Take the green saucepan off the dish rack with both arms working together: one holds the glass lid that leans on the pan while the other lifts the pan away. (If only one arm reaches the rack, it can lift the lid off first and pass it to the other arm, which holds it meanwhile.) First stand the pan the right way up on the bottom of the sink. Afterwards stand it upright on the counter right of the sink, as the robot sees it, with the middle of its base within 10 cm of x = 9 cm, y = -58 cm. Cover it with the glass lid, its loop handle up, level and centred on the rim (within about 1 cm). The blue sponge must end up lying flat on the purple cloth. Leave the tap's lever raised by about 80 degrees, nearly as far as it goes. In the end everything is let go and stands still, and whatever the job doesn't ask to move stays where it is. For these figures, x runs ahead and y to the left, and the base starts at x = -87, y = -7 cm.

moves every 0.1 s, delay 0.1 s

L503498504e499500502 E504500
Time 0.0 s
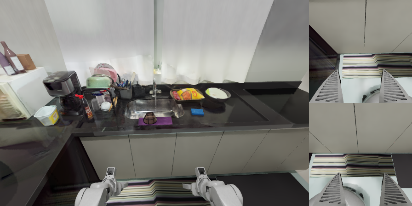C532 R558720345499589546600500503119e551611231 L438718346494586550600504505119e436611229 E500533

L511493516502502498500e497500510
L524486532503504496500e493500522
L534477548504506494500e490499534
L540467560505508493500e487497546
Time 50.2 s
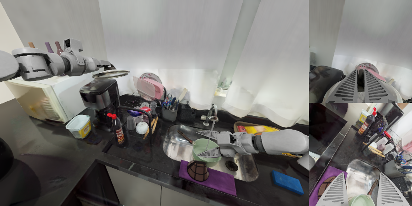C533 R556637355442564550514447584099e622586227 L438552419528526592594473479016e381531261 E500533

B493480519
B493480519
B493479519
B493479519
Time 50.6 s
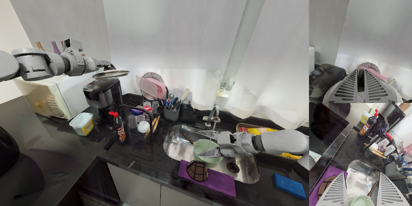C533 R553630360442564550514447584099e620579233 L435545423528526592594473480016e379524265 E500533

B493479519
B494479519
B494479519
B494479519
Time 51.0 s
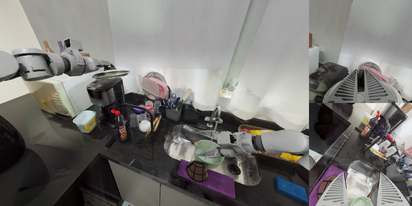C533 R555632358442564550513447584099e622580231 L436547421527526592594473480016e381526262 E500533

B494479519
B494479518
B494479518
B494479518
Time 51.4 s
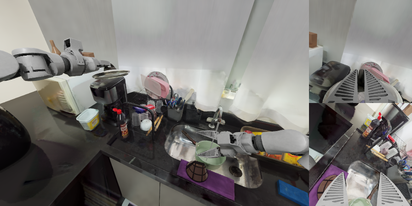C533 R554634358442564550514447584099e621582231 L436549422528526592594473479016e380528263 E500533

B494479519
B494478519
B494478519
B494478519
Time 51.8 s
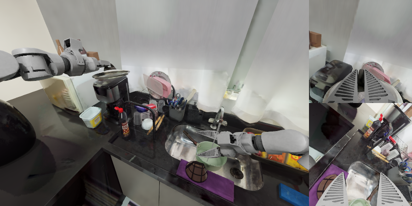C533 R555635359442564550514447584099e621583232 L437549423528526592594473479016e381529265 E500533

B494478519
B494479519
B494479519
B494479519
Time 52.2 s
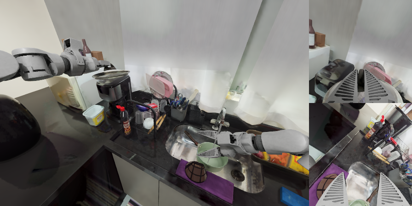C533 R555633356442564550514447584099e621581229 L437548420528526592594473479016e381527261 E500533

B494479519
B494479519
B494479519
B494479518
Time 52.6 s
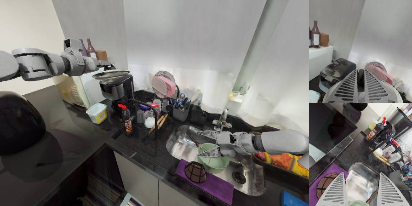C534 R554635351441564549512447584099e622584225 L435550413527526593594473481016e381529254 E500533

B494479518
B494478518
B494478519
B494478519
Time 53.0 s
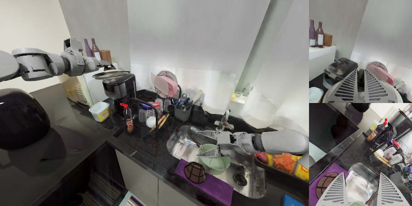C533 R558636353442564550513447584099e626584227 L440551416527526592594473480016e385530258 E500533

B494478519
B494479519
B495484514
B497489508
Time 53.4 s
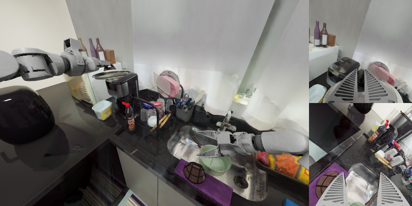C533 R555630352442564550513447584099e622578225 L436545415527526593594473480016e381524257 E500533

B498493504
hold
hold
hold
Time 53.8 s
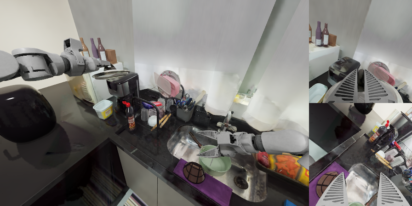C533 R555635354443564551514447583099e620583226 L437550419529526592594473479016e380529261 E500533

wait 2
R508506497498502500500e500498496
R532523489493506499500e502494490
R564544474485512499500e505486482
R591562455478518499500e508479475
